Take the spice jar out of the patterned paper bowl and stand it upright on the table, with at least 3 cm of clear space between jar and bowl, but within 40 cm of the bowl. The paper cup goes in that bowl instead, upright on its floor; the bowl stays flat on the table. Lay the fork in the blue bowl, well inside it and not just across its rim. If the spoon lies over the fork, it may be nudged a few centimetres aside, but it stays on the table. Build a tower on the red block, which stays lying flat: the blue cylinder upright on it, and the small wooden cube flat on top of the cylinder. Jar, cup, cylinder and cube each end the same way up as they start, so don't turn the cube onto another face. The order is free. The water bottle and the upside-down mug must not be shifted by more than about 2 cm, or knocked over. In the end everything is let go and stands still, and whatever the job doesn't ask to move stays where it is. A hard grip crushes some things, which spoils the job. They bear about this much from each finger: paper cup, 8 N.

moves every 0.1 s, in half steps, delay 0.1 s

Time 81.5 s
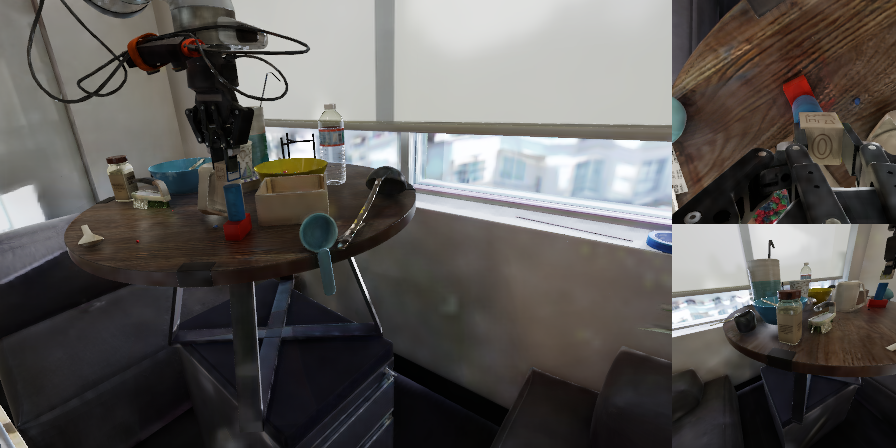C522 R452533394498600498417500556029e364449317

R509524505
R509520505
R509516503
R509512503
R509510503
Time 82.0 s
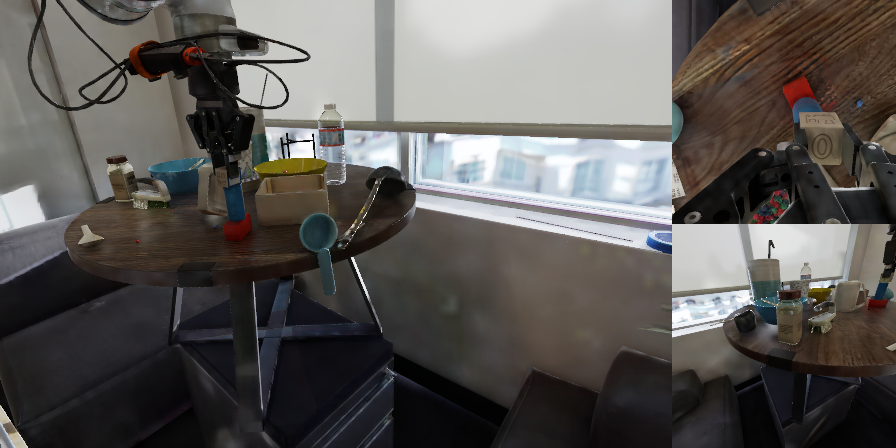C522 R452535394498600498417500556029e364449318

R509510503
R509510505
R506508502
R502506501
R500506500
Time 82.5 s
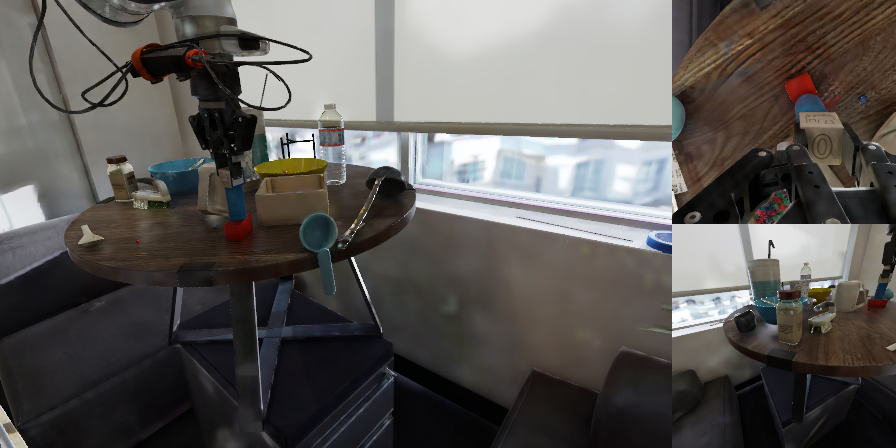C522 R454536395500600500417500556029e364449318

R498506499
R496506499
R496506499
R496506499
R496506499
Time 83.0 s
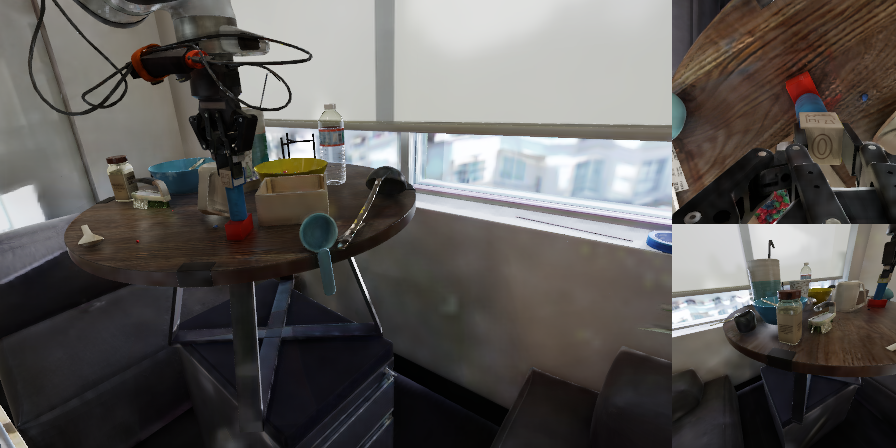C522 R454536395501600500417501556029e363449317

R496506499
R496506499
R498506499
R498506499499500502524
R498506499499500502524
R498506499499500502524
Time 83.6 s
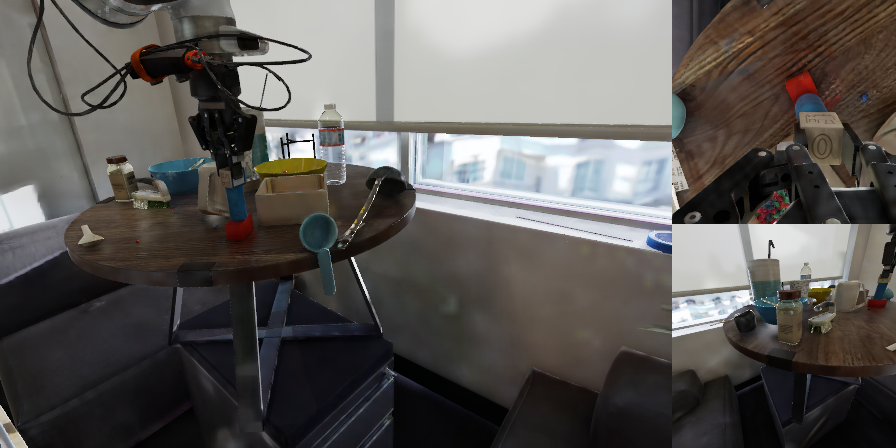C522 R453536395501600500417501556032e363449317

R499500502499500502518
R502490505500500500509
R504486506
R504486506
R502486505
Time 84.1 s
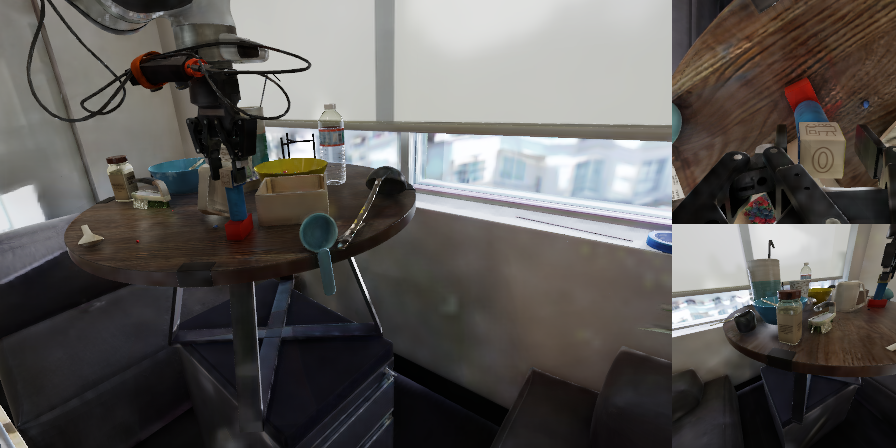C522 R453538394500600500417500556054e363449317

R501490504
R499494502
hold
R496500499
R496492499
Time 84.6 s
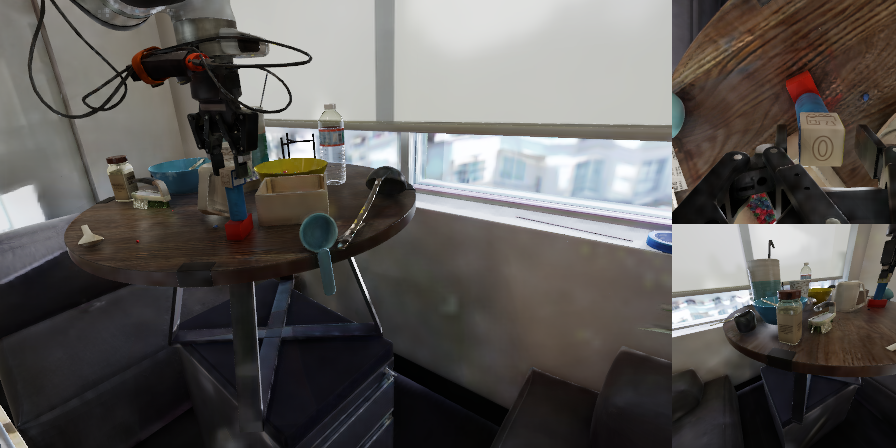C522 R454537395501600500417501556054e363449317

R496484499
R496458499
R496436499
R496404499
R494382498
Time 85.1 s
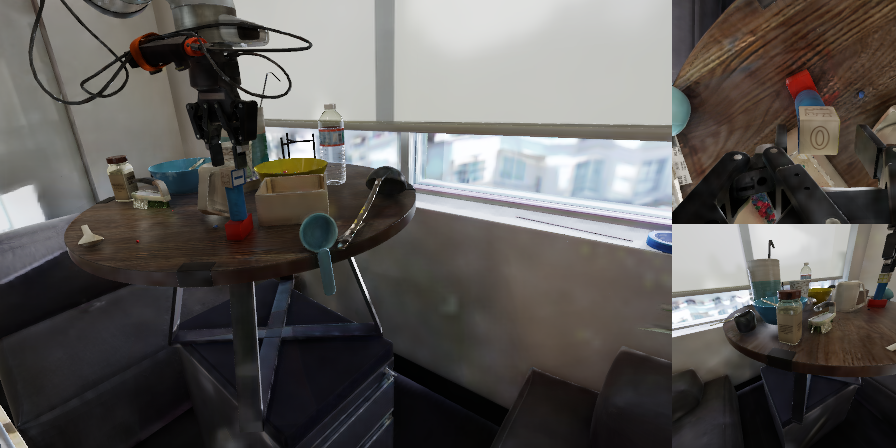C522 R454531395501600500417501556054e363449317

R494382498502502501534
R494392498502500501534
R494424500501500503532
R495450502499500502523
R494476504499500502514
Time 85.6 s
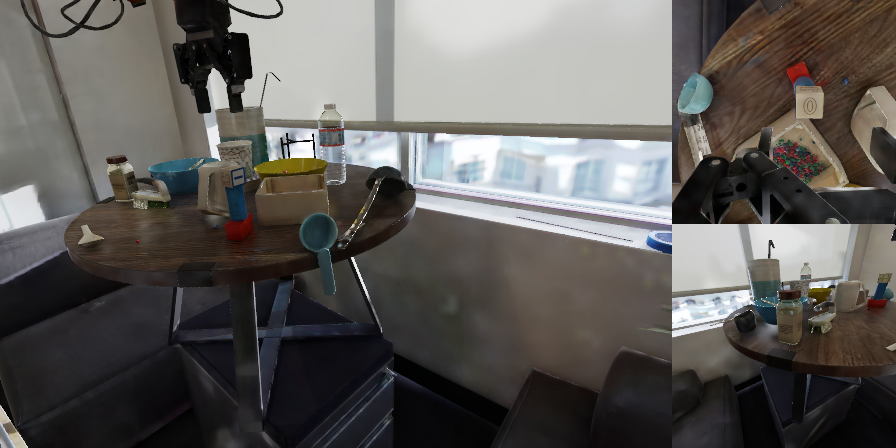C522 R454511394501600500417501556078e362449316

R496492505499500504505
R496500505
R499502504
R499502504
R499502504
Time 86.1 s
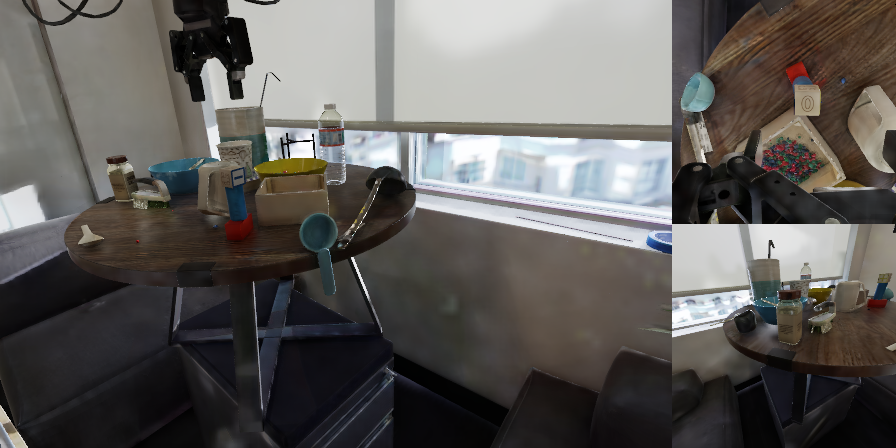C522 R453509394501600500417501556088e362449317

R499502504
R499500504
R499500504
R497500503
R497500503
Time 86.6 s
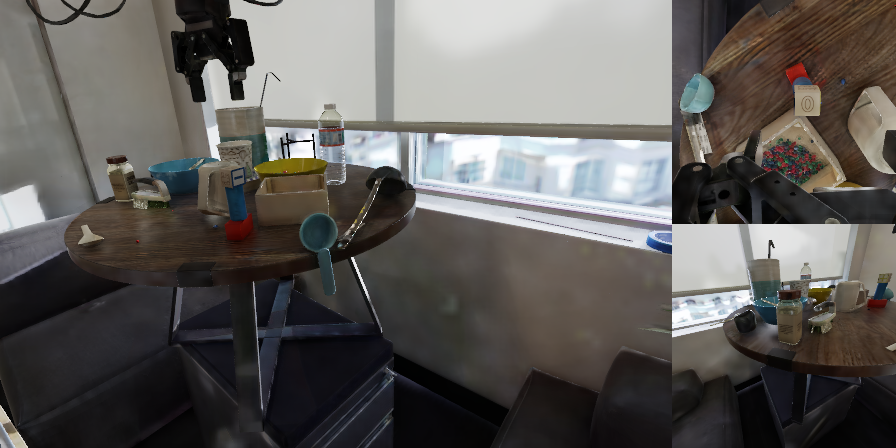C522 R454509395500600499417501556088e363449317

hold
hold
hold
hold
hold
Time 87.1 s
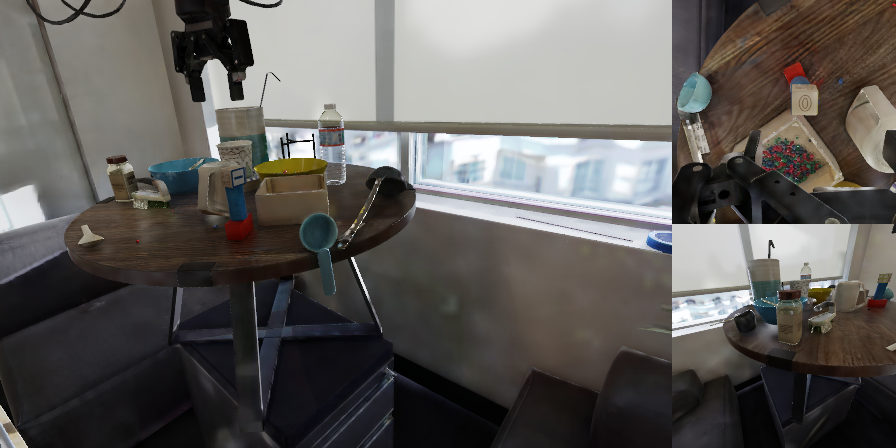C522 R453509395500600499417500556088e363449317

hold
hold
hold
hold
hold
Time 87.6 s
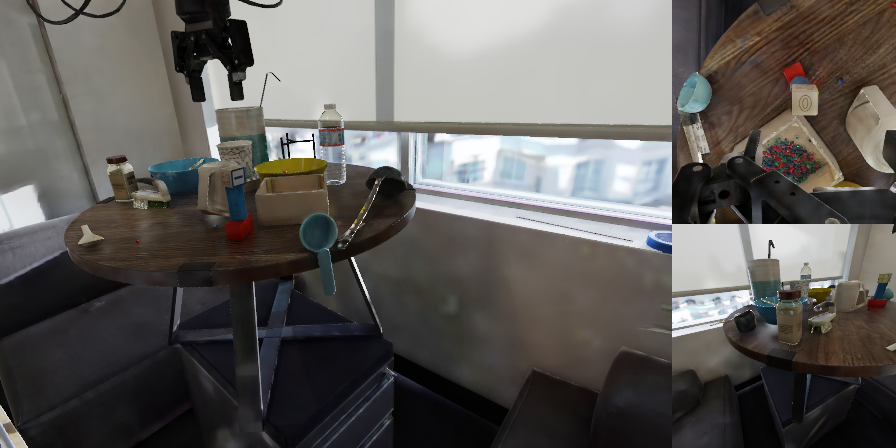C522 R453509395500600499417500556088e363449317

hold
hold
hold
hold
hold
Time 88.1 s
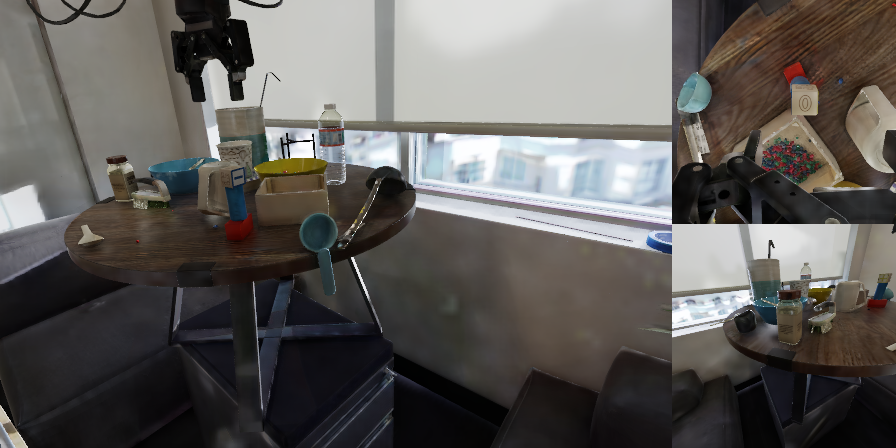C522 R453509395500600499417500556088e363449317

hold
hold
hold
hold
hold
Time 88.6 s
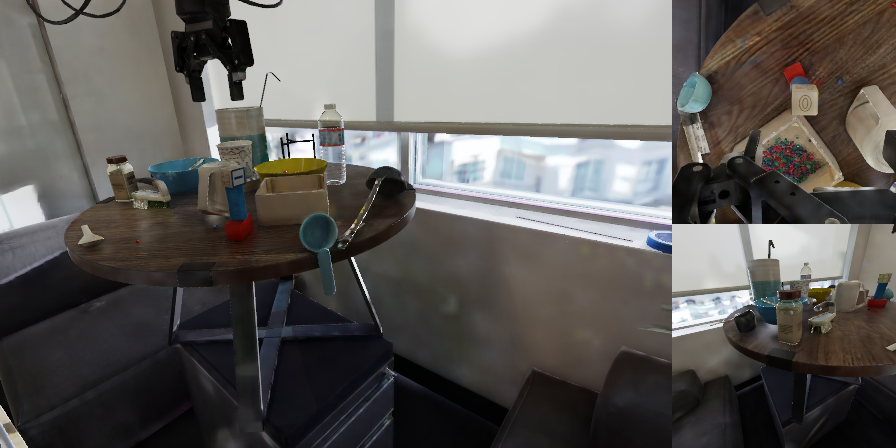C522 R453509395500600499417500556088e363449317

done
